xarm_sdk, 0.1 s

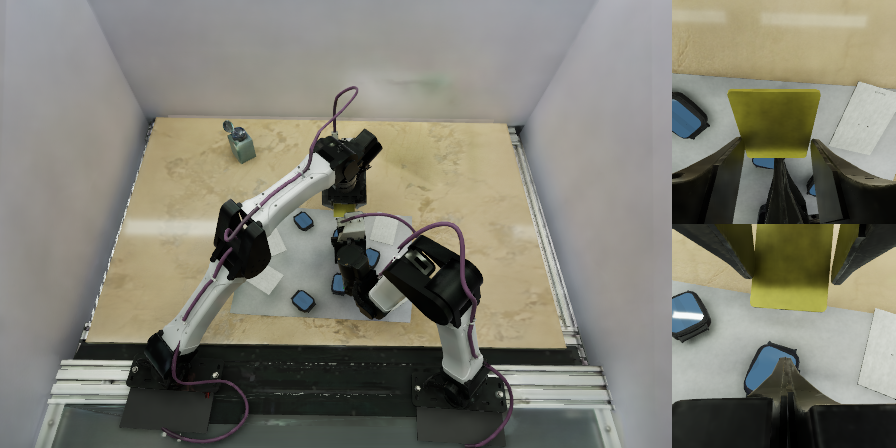R 357 -43 38, 96 18 -23, 19 -98 1, 0. L 418 -36 89, 39 -2 -92, 6 -100 4, 53. Camera -156 -34 966, 50 1 -86, 6 -100 2
right.set_servo_cartesian([356.5, -42.8, 37.6, 176.5, -76.7, 14.4])
right.set_gripper_position(0)
left.set_servo_cartesian([417.7, -35.8, 88.8, 177.2, -23.0, 4.5])
left.set_gripper_position(519)

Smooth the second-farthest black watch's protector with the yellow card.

right.set_servo_cartesian([355.9, -28.6, 64.8, 180.6, -78.0, 7.4])
left.set_servo_cartesian([417.8, -35.9, 88.7, 177.2, -23.0, 4.5])
left.set_gripper_position(123)
